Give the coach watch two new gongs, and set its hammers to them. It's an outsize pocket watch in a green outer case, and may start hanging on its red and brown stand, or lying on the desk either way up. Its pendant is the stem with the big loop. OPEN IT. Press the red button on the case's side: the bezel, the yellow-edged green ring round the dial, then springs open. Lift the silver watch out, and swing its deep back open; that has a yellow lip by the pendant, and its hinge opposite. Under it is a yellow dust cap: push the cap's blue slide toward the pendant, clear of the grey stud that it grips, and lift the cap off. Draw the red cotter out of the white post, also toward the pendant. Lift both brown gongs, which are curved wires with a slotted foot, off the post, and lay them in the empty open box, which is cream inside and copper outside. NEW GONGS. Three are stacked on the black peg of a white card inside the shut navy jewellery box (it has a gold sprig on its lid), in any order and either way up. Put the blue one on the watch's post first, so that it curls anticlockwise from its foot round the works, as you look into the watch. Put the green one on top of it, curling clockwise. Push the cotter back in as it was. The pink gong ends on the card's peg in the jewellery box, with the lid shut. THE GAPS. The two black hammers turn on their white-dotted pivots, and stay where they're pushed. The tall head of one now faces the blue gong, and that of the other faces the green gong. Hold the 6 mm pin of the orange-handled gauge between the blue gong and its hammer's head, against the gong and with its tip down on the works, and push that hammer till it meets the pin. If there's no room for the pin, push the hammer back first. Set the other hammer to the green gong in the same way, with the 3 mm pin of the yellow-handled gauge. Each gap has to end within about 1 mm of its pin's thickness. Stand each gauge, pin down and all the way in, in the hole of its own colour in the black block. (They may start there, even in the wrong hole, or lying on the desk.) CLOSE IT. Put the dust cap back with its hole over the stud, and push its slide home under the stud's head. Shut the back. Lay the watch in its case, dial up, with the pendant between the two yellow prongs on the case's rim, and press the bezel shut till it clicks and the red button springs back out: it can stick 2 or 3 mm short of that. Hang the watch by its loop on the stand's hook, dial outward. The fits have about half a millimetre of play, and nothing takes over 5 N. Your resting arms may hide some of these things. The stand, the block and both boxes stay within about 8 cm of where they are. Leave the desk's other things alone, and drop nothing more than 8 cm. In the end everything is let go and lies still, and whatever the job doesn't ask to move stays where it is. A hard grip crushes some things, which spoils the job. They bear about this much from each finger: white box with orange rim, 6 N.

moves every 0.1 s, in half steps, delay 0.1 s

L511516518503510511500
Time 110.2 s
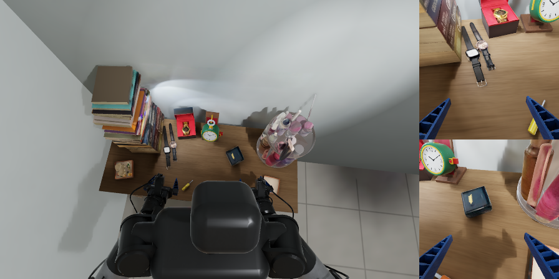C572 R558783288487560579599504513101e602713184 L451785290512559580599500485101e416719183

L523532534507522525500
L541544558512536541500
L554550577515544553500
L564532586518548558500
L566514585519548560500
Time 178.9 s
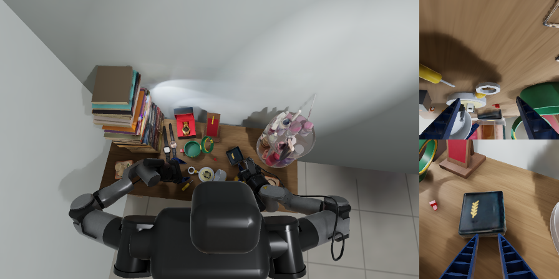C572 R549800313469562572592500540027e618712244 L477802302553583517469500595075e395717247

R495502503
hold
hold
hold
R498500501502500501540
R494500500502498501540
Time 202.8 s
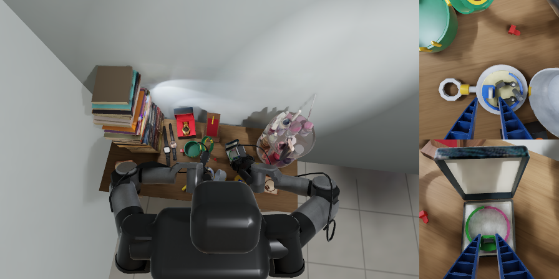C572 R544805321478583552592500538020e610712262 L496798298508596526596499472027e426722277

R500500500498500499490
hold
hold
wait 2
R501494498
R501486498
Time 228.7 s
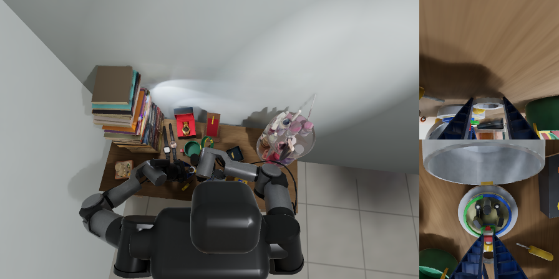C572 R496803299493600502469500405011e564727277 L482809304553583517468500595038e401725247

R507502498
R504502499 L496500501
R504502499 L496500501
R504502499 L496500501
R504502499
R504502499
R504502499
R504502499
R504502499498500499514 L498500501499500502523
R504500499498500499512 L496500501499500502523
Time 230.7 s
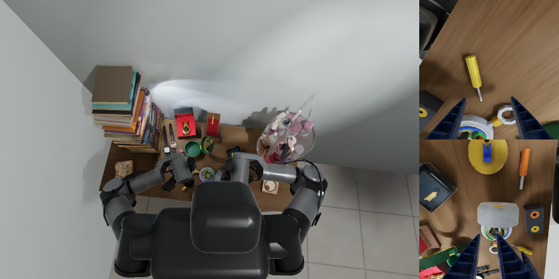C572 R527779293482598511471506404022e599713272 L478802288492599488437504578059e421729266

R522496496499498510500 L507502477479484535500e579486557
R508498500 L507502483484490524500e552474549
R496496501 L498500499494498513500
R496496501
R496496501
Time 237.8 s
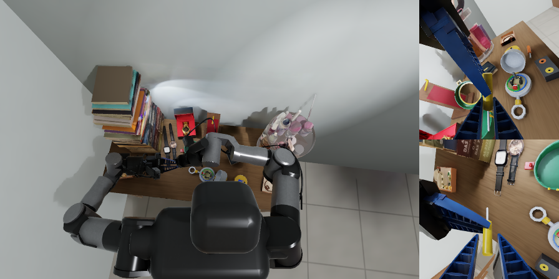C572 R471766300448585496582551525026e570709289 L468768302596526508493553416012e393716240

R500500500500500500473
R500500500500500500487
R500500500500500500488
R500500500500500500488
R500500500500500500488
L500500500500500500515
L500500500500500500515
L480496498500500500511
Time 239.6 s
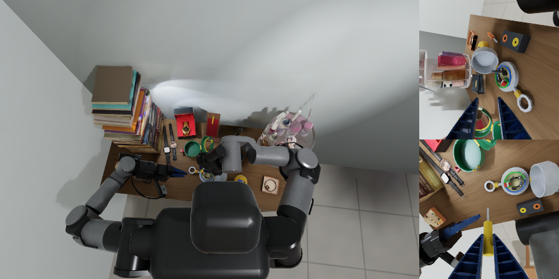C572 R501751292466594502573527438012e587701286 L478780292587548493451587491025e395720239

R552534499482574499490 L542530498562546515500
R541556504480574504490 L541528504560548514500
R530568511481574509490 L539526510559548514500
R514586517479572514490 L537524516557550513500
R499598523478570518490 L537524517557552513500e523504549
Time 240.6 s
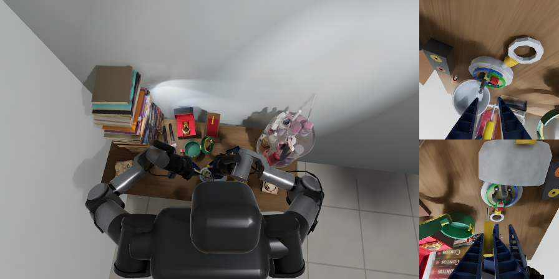C572 R504784303453587515471501404012e597724264 L495794301559580489490521597025e408724260

R498508501497504503490 L522518525536548511500
L514514521526534510500
L510510514517524507500
L505506506507512504500
hold
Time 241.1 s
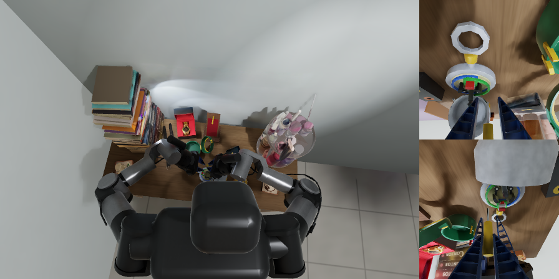C572 R504785304453587515470499405012e596726262 L499797305551586491517500599025e414724267

L499504498
hold
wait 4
R506512495502502501490 L507502498500500500515
R509526490 L516504495500500500515
R508528488 L521504494500500500508
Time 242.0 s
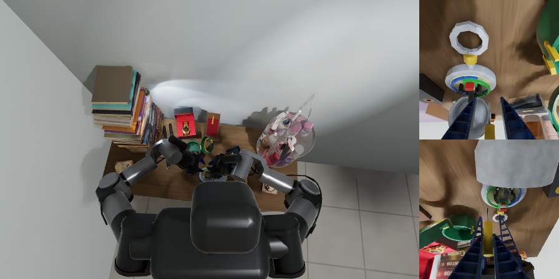C572 R504787303452586516469500405012e596727261 L500798304550586491517501599039e415724268

R502522492 L520504496
R501518496 L518504495502502499500
R500518494 L518504495
R501514498 L514508496
R501512502 L509514499
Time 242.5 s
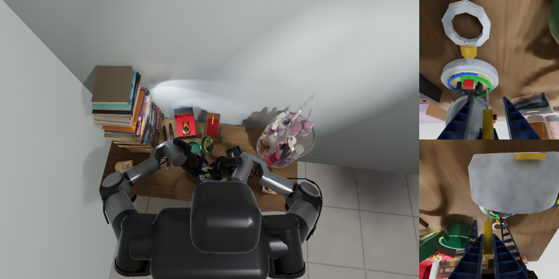C572 R505791302452586516468500405012e596728259 L504799303550586491518500598039e418726268

R501510504 L502518501
R501508504 L501518498
R501504502 L501518498
L500516500
L500510500
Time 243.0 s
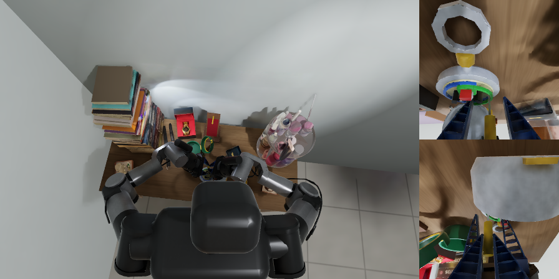C572 R505792303452586515469500405012e596729259 L505803303550586491518500598039e419727268

hold
hold
hold
L501500498500500500470
L500500500500500500470
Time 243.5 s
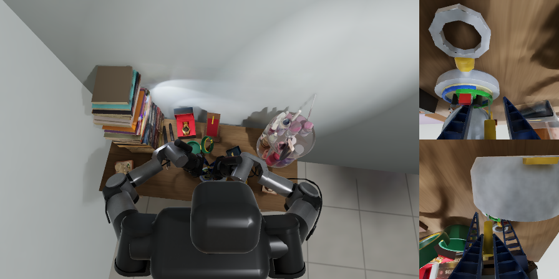C572 R505792303452586515469500405012e596729259 L505804303550586491518500598027e420727268

L500500500500500500483
hold
hold
hold
L500500500500498500506
hold
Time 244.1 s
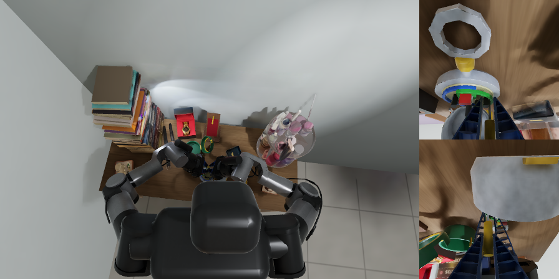C572 R505792303452586515469500405012e596729259 L505804303550586491518500598013e420727268

hold
hold
hold
R501500502 L500500500500500500527
R503500505 L500498500500500500527
R503494505 L500492500500500500516
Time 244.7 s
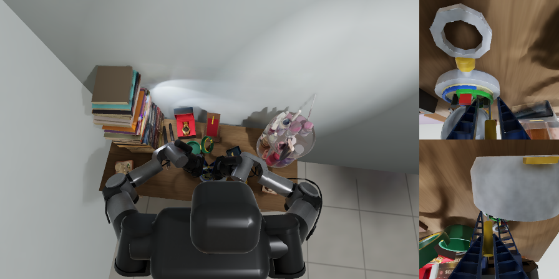C572 R505792303452586515469499405012e596728259 L505804303550586491518500598037e419727268

R503488505 L501486502
R503484505 L501482504
R501484504 L500480506
R501480504 L493480508
R499476504 L489478509
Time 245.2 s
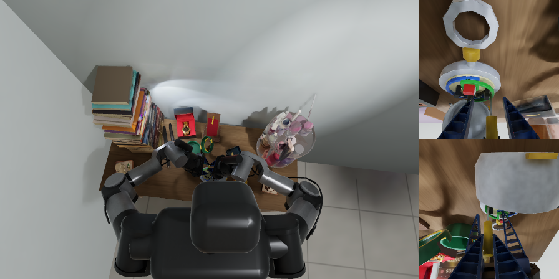C572 R506790304453587515469500405012e596727260 L505800303550586491517500598039e418726268

R498470501 L479480513
R498468499 L473482515
R498478501 L480490511
R499490502 L494494506
hold
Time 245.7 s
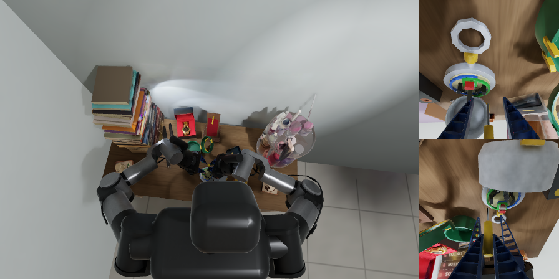C572 R505785304452587516469500405012e597726261 L500797305550586491517500599039e415724268

hold
hold
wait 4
R488490478506490502490 L477490499508500502500
R478478456509478505490 L456480499515500505500
R475492411505464504490 L452482500515498505500
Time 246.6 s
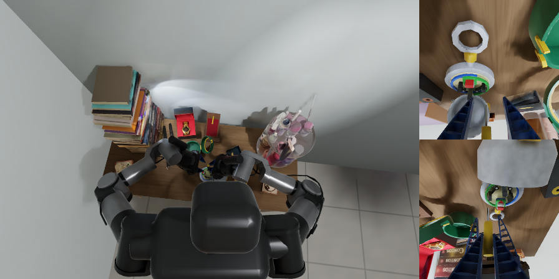C572 R503782300450585515476503403012e598726261 L496795306549587496518494598039e412722267

R477508384502456501490 L461484498513498504500
R484524380497460497490 L478492497508498502500
R491534393493468496490 L492498498
R497532422493480496490e492520479
R497522447495486496490e491518481
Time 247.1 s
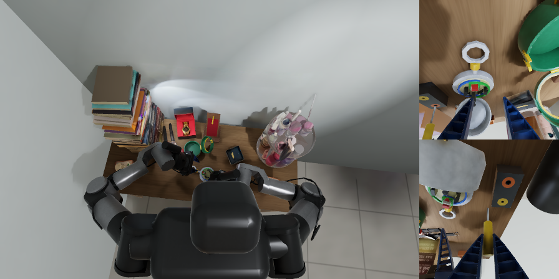C572 R500787275450586498507502400012e599727258 L491792306547588502517489598039e406720263

R497510474496494499490
R499504489
R499504496
R499502496
R499502496
R499502498
hold
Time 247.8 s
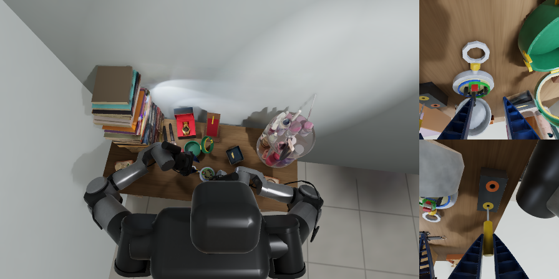C572 R500788272450587495510500400012e598729256 L491792306547588502517489598039e406720263

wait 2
R498504499
R498506499499500502490
R496508501501500504490
R498508501
R502510501499500502490
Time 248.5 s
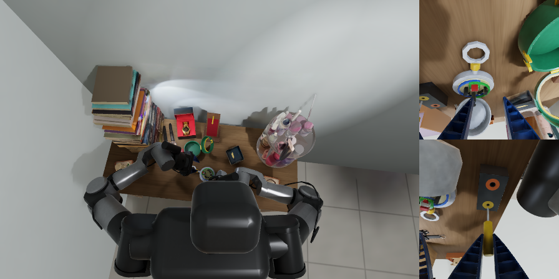C572 R499789272448585495510500400012e598729255 L491792306547588502517489598039e406720263

R502508501
R502508499
R502506499
R502508501
R502510501
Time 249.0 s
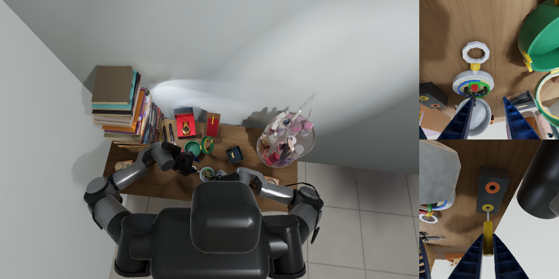C572 R498791271447585495510501400013e598730254 L491792306547588502517489598039e406720263

R500500500
R500500500500500500490
hold
hold
hold
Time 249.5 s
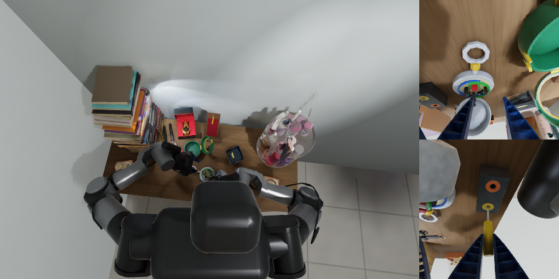C572 R498791271447585495510501401012e598730254 L491792306547588502517489598039e406720263

hold
R502498501
R506494502499500498490
R504494501
R501498502
R501502502
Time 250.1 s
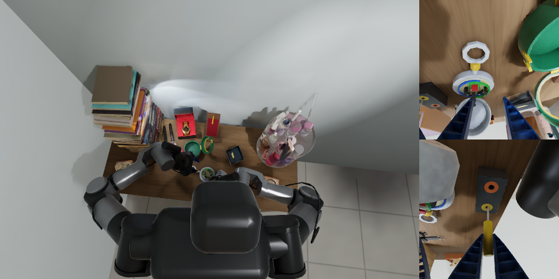C572 R499790271448585494510500401012e598729254 L491792306547588502517489598039e406720263

R501504502
R501506502
R502508501
R502510501
R502508501
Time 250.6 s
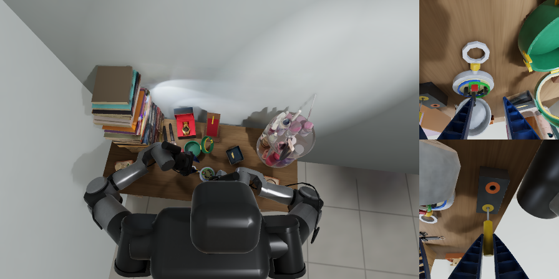C572 R498791272447585495510500401012e598730254 L491792306547588502517489598039e406720263

R502508501
R502510501
R504512501
R502510501
R502506501
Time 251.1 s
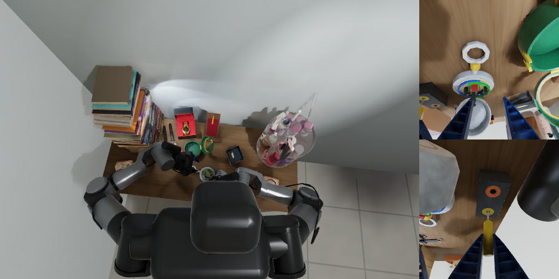C572 R499793272447585495510500400012e598730254 L491792306547588502517489598039e406720263

R502508501
R502510501
R502510501
R502510501
R502508499
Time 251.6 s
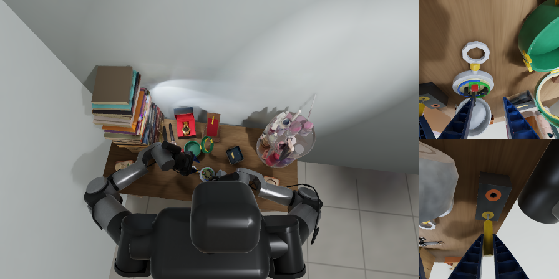C572 R499795272447585495510500400012e598730253 L491792306547588502517489598039e406720263

R502508499
R500508500
R500510500
R500506500
R500500500
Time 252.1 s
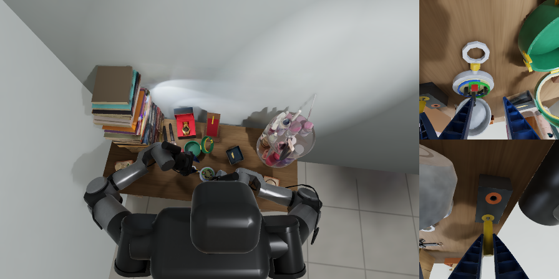C572 R499796272447585495510500401012e598731253 L491792306547588502517489598039e406720263

hold
hold
hold
R500500500500500500514
R500500500500500500514
R500474500500500500511
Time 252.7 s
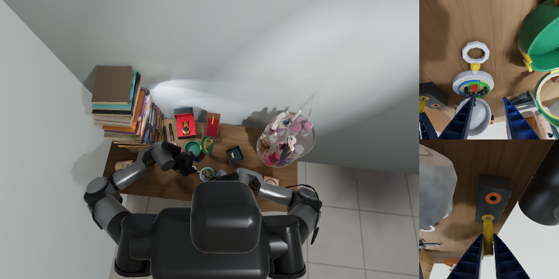C572 R499796272448585495510500400024e598730253 L491792306547588502517489598039e406720263

R502448501
R504438507497506503500
R510442507493514504500
R524468510479536506500
R537492509468554509500
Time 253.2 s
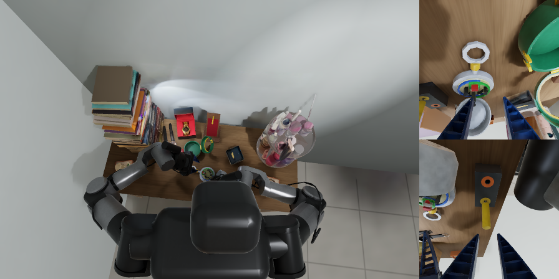C572 R501784272445583494497491400025e602727251 L491792306547588502517489598039e406720263

R548506508460562509500
R548506506455566509500
R550506509453568511500e530492421
R550504507450566512500e524492422
R551504505448566511500
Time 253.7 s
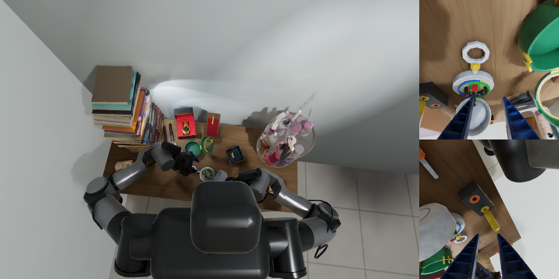C572 R512785273434575496447451431025e611724236 L491792306547588502517489598039e406720263

R553504506450566512500
R551502505448564511500
R549504503446562513500
R547504504447562515500
R547508502445560515500
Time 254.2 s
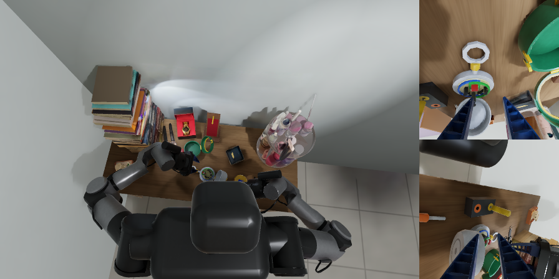C572 R524785274425566502434425500025e615720221 L491792306547588502517489598039e406720263

R548510500445558517500
R546510499444558518500
R545516497442556520500
R543520496444556520500
R542530494443554522500
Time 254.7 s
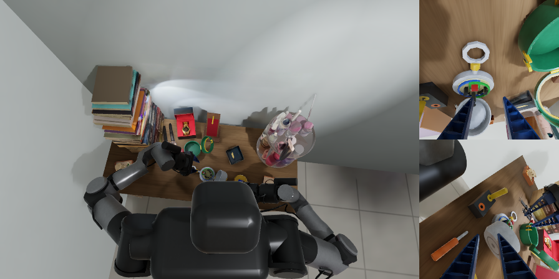C572 R534788273417555511466434567025e614718211 L491792306547588502517489598039e406720263

R540536491440552526500
R538546491439550529500
R538554491441548530500
R533562489447544530500
R526564489452538527500
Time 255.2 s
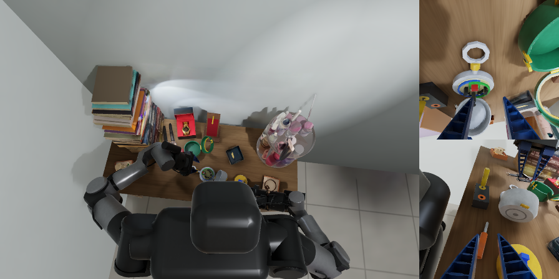C572 R544799270411540523515479596025e608723207 L491792306547588502517489598039e406720263

R517552493464526521500
R513538498477518514500
R506518502489510507500
R501506502
R501500504
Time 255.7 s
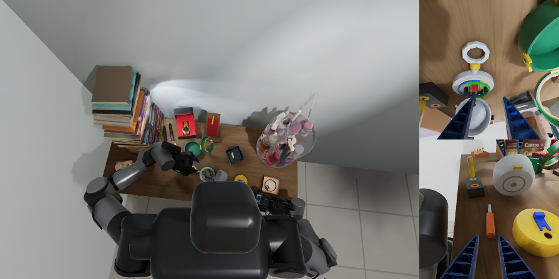C572 R546807268411535528530500595025e603730209 L491792306547588502517489598039e406720263

R501500504
hold
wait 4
R485504508
R469506513499498498500
R464506510
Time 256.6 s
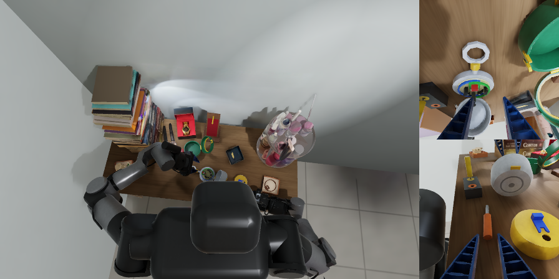C572 R543808270411536528531500595025e602730209 L491792306547588502517489598039e406720263

R471506506
R482508503
R489506503
R496504501
R499502498
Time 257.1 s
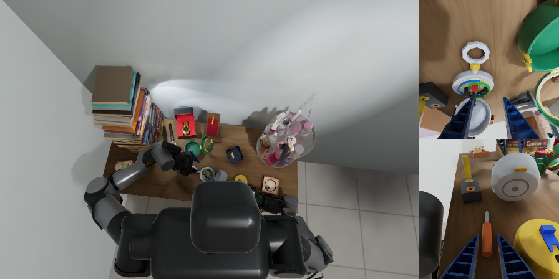C572 R539809272411536528530500595025e601732211 L491792306547588502517489598039e406720263

hold
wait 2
R499502498500500500475
R498502499500500500475
R498502499500500500488
R501502498500500500488
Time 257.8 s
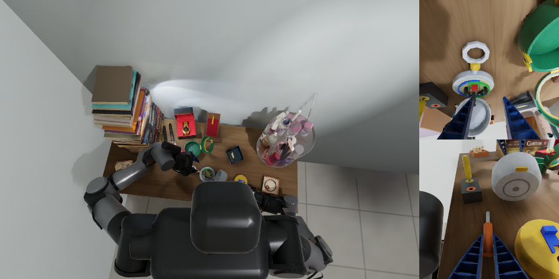C572 R539809271411535528530500595012e602731210 L491792306547588502517489598039e407720263

R501502498500500500488
hold
R500474500 L507508483496508501500
R500448500 L512514466490514499500
R500430492520484496490 L520518454486520498500
R500424485538472491490 L522522448484522497500
R496418484552464487490 L519518458489518496500
R493414481561458485490e538452491 L513512471492512498500
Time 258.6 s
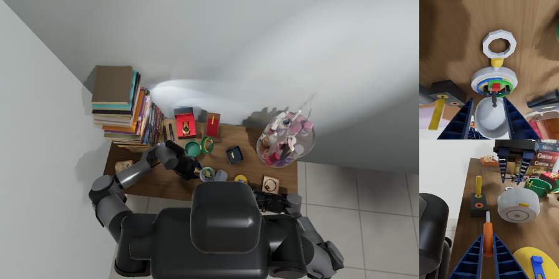C572 R538793269409535521512475596012e608724206 L495797295548586485532499595039e410722265

R490424484563458486490e532460497 L507506485496506499500
R487436488563458486490 L503502497
R481448492565458486490
R480458496565458486490
R477470501565458484490
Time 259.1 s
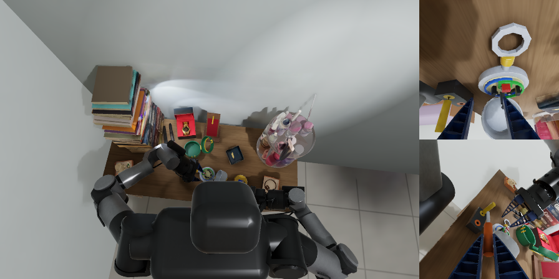C572 R534778266409540507472427562012e614717206 L495798293548586482534500594039e411723265

R474478509566458483490
R468488515564458482490
R465494519564458482490
R460500521563456479490
R457504524561456477490
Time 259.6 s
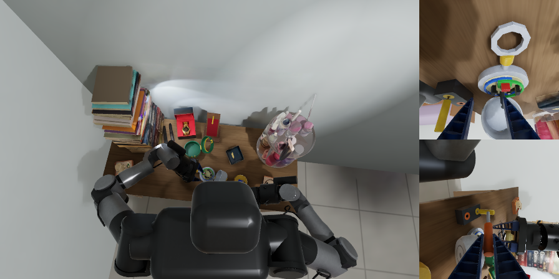C572 R526777269417556500445417496012e614719214 L496798293548586482535500594039e411723265

R451506531558454474490
R448510532557452471490
R444510539556450469490
R442512541552450466490
R437508548549448463490
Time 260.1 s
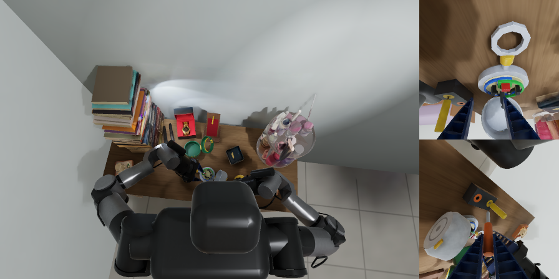C572 R515782278438578502440453435012e608726233 L496798293548586482535500594039e411723265

R435506549544448459490
R437502550539454462490
R442502547532460464490e401516606
R458500533523470473490
R468498522515480484490
